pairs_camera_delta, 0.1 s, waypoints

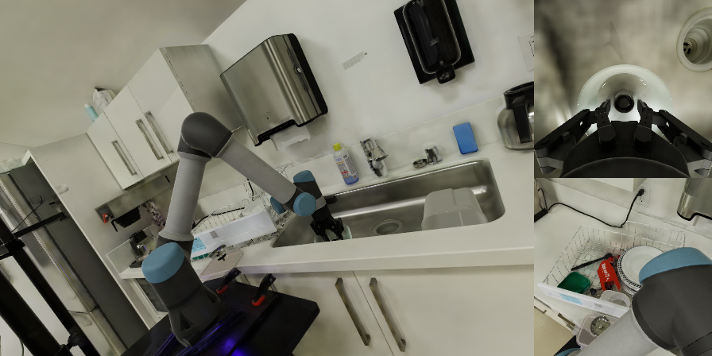R 267 247 1088, 45 87 18, 69 -21 -70, 54. Camera 572, -45 -88 -18

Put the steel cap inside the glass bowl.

position x=-36 y=-71 z=-14 rotation rx=-0.2 ry=-0.1 rz=+0.0 grip=+1
